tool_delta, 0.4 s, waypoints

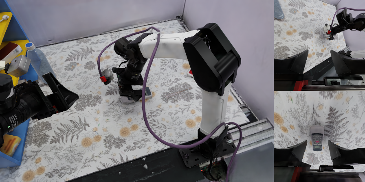R -23 657 461, -33 94 -10, -28 0 96, 84. L -216 470 303, 30 48 82, 87 -49 -3, 84. Camera 702, 0 82 57, 100 0 0

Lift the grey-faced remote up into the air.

R489498524499500500501 L500500500
